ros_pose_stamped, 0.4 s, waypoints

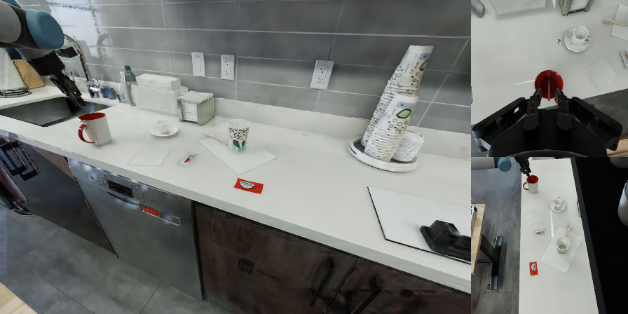R 579 322 173, 30 -7 -95, -21 -98 0, 31. Camera 155 -443 385, 79 30 -53, 37 -93 3
pose: {position: {x: 0.5789, y: 0.3218, z: 0.1731}, orientation: {x: 0.983, y: -0.104, z: 0.153, w: 0.018}}
gripper: {position: 0.0313}

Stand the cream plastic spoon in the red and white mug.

pose: {position: {x: 0.5796, y: 0.3210, z: 0.1897}, orientation: {x: 0.982, y: -0.104, z: 0.156, w: 0.017}}
gripper: {position: 0.0540}
